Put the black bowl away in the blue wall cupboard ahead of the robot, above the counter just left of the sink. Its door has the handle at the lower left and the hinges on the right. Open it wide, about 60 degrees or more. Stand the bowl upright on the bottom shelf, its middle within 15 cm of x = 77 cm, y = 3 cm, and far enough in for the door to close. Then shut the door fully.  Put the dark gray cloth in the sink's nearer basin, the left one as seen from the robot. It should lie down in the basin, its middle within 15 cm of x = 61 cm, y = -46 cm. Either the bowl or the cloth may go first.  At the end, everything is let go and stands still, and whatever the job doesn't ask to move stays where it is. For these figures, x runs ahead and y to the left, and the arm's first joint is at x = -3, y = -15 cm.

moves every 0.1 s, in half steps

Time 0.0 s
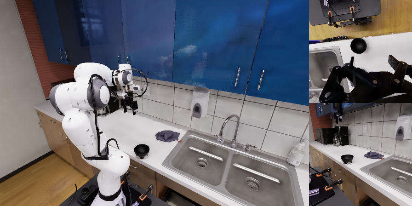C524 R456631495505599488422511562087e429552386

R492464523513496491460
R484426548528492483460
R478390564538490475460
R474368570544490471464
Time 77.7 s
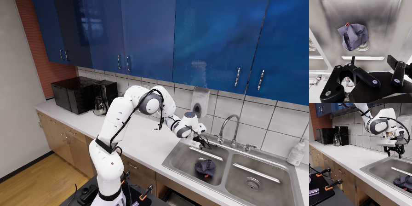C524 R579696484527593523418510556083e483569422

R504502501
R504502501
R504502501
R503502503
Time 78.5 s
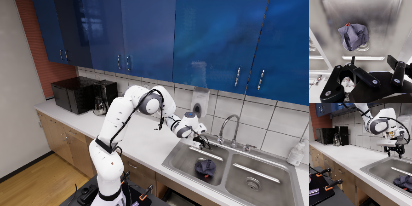C524 R579696484527593523418510556083e483569422

R503502503
R503502503
R501502502
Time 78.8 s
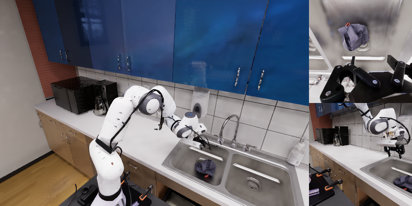C524 R579696484527593523418510556083e483569422

done
